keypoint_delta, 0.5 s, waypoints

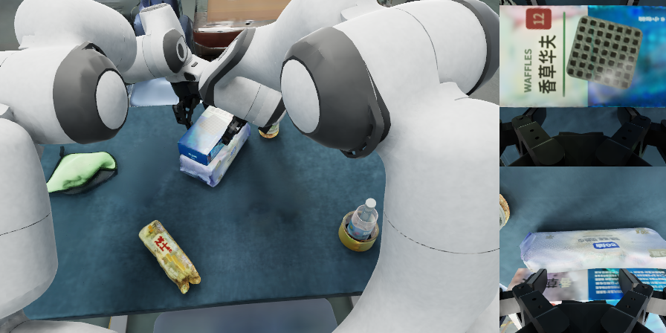R -56 682 671, -36 91 18, -47 -1 -88, 85. L -156 682 724, 21 97 -11, -46 0 -89, 85. Camera 799, -1 78 62, 100 1 0

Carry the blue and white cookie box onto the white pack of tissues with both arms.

R511497494495497499499498507 L491499506503498495503500495
